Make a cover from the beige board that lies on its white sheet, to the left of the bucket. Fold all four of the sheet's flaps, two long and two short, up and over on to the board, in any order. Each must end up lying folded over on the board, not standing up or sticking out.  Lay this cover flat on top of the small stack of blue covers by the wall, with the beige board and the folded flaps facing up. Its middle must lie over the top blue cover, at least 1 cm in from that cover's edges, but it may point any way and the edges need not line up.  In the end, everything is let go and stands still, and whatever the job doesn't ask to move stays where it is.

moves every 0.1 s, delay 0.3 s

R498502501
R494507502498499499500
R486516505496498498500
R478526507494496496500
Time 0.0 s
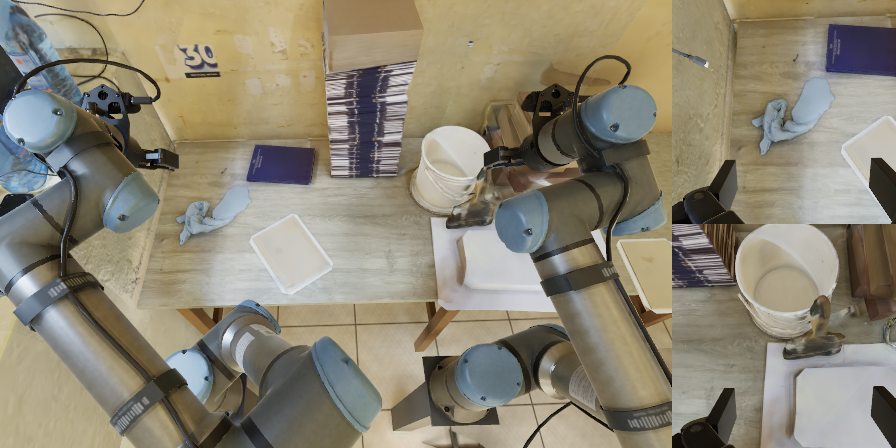C559 R587658379498589546600501502088 L404655374496587549600503504087

R471534509493495495500
R464541508492494493500
R458547506491494491500
R453552502490492489500
R449556498491491487500
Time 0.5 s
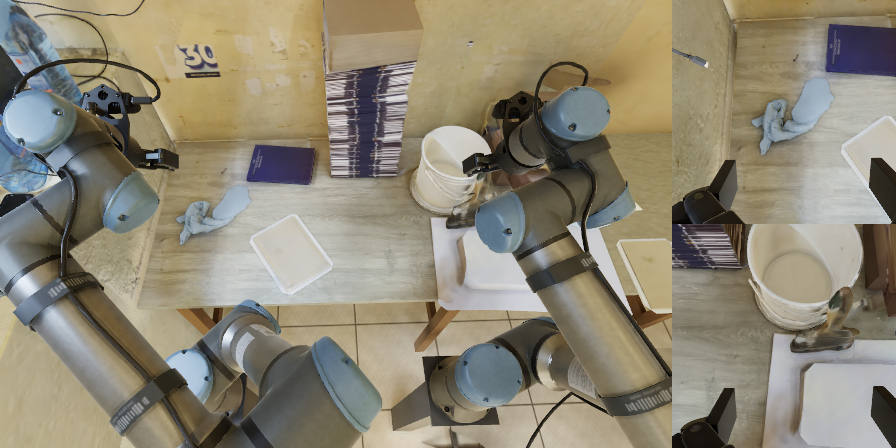C559 R578668382501592540600496507088 L404655374496587549600503504087

R447559493492489485500
R445560488494488482500
R446559483495487481500
R447558478498485479500
R450556474501484479500
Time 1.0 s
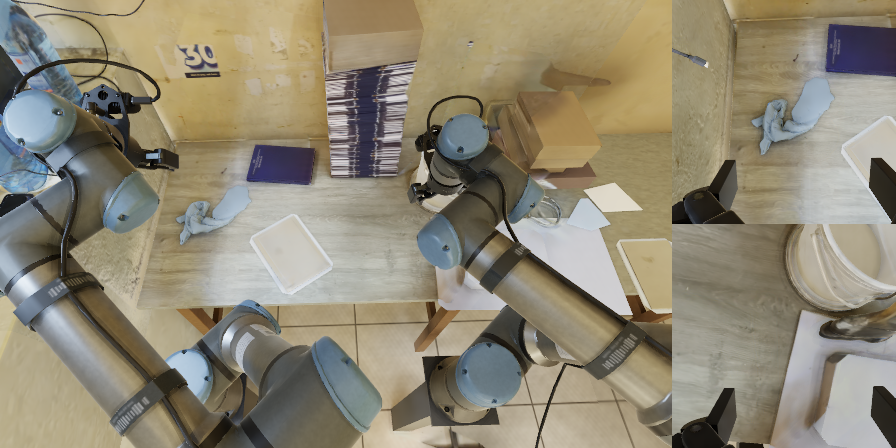C559 R556693381515595528595478523088 L404655374496587549600503504087

R454553470504482478500
R458549468506481479500
R461545467509479479500
R464540467512477480500
R467535467514476482500
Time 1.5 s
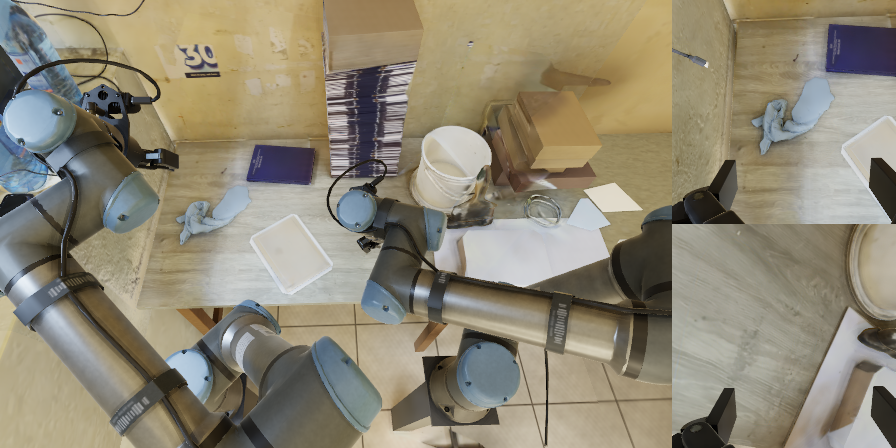C559 R533719369538585536574449544088 L404655374496587549600503504087

R469529468516474484500
R470524469517474487500
R471519471517473489500
R472516472517473491500
R473512473517473493500
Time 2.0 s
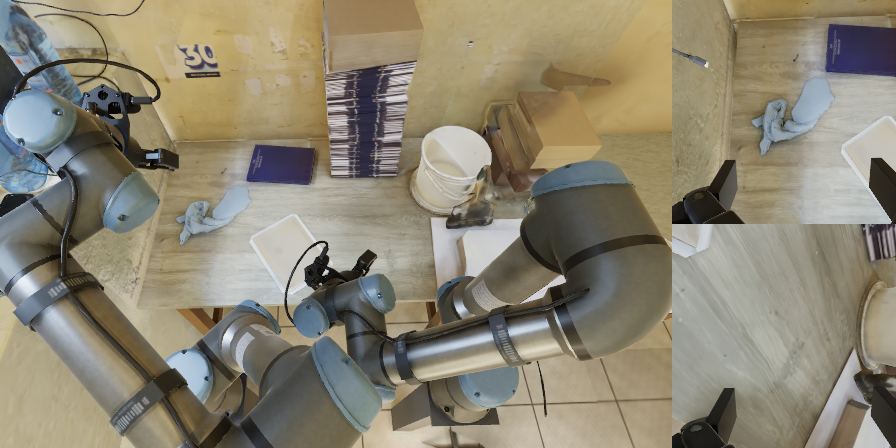C559 R517736354540562568537422551088 L404655374496587549600503504087

R474508474516473495500
R476505475515475496500
R477503476513476497500
R479502477512478498500
R481501479510480499500
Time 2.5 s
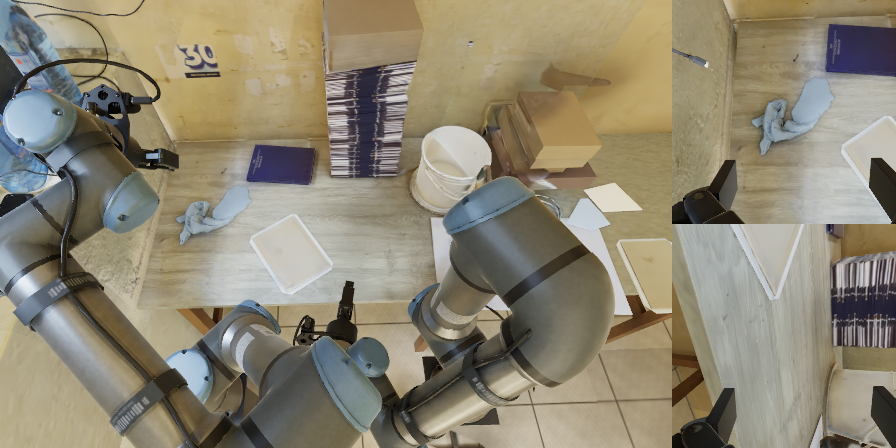C559 R505742341510537592507407536088 L404655374496587549600503504087

R484500481508483500500
R487500484506486500500
R491499488505490500500
R494500493503494500500
R497500498
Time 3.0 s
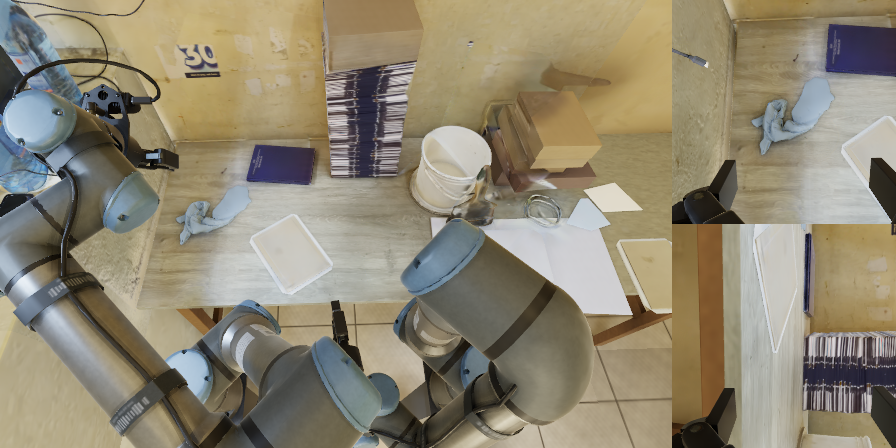C559 R496742331480521596497402521088 L404655374496587549600503504087

R499500500
hold
hold
hold
L500502502
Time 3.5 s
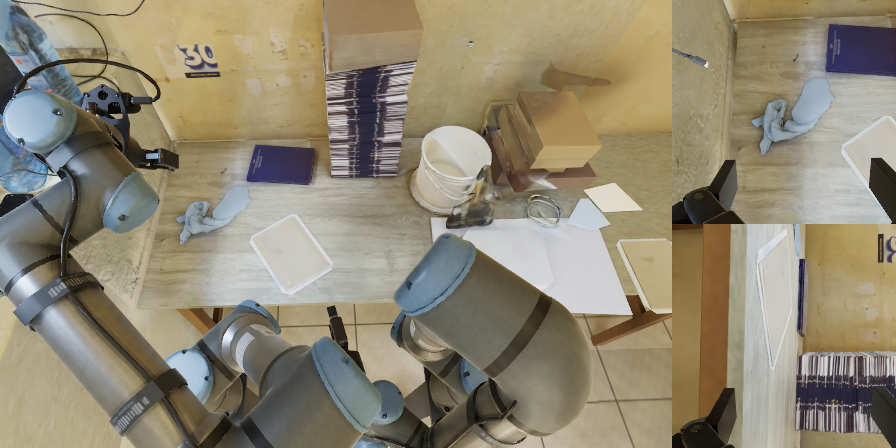C559 R494742328473518595495402517088 L404655374496587549600503504087

L500508506499499498500
L501517513497497495500
L502528520495495493500
L506538526493494492500
L510547530491493491500
L516555533490491490500
L523563534489490491500
L530570532488490492500
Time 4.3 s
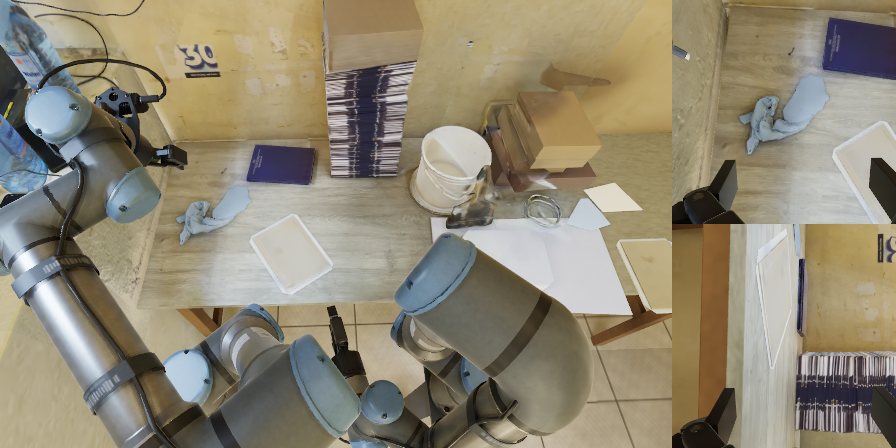C559 R494742328473518595495402517088 L405665381500590544599495510087

L538576529487489493500
L544580525486488494500
L549582519486488496500
L551582511487489498500
L553581503488489500500
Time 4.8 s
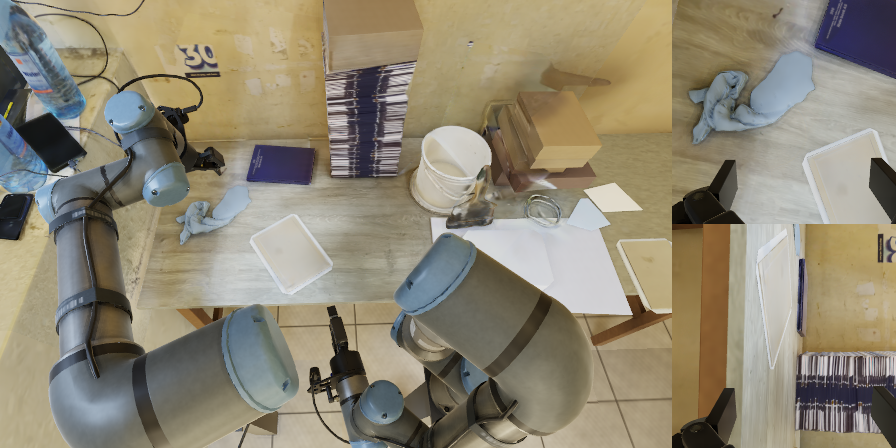C559 R494742328473518595495402517088 L418695396507596528595485528087

L552577496489489501500
L549572490490490502500
L544564486491491503500
L538556484492493504500
L530545485494494504500
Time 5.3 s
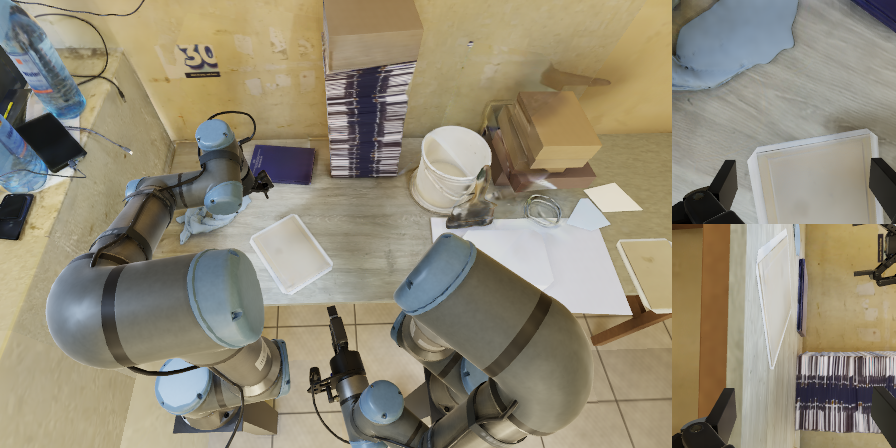C559 R494742328473518595495402517088 L441731400506599510588490547087

L522534487496496503500
L513521491498497501500
L506510495
L501504498
L500502499
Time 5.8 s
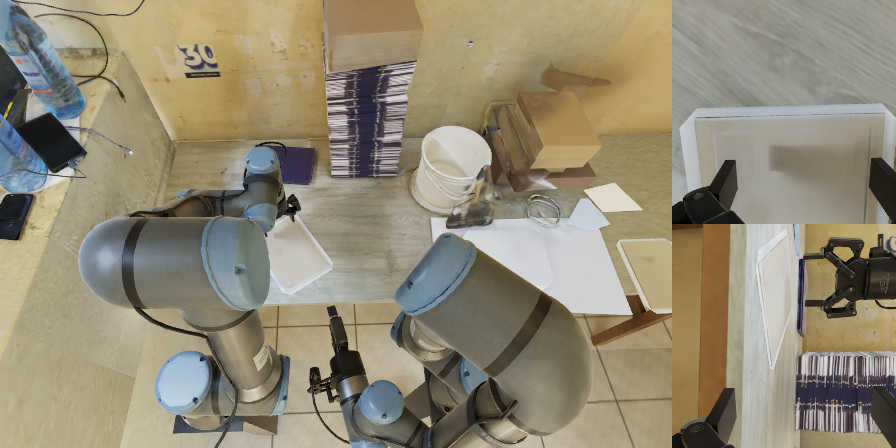C559 R494742328473518595495402517088 L456752394500600501583499556087

L500502499
L500502499
L500502499
hold
hold
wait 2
